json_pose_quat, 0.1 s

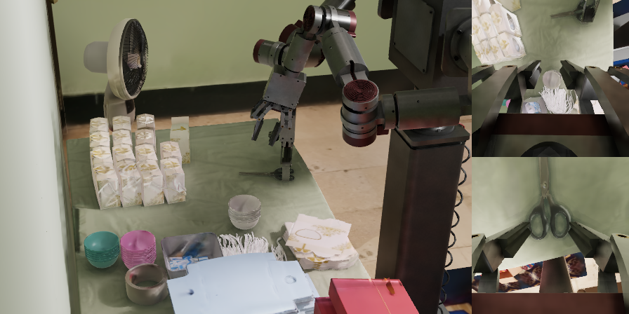R 325 -84 10, 0 1 -100, -32 -95 -1, 64. L 436 74 219, 25 -21 -95, -92 25 -30, 33. Camera 883 1752 1149, -19 -85 -49, -98 22 0
{"right": {"position": [0.325, -0.084, 0.010], "rotation": [0.003, -0.987, 0.161, 0.001], "gripper": 0.064}, "left": {"position": [0.436, 0.074, 0.219], "rotation": [0.040, -0.590, 0.791, -0.161], "gripper": 0.033}}

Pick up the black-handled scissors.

{"right": {"position": [0.325, -0.084, 0.023], "gripper": 0.057}, "left": {"gripper": 0.035}}
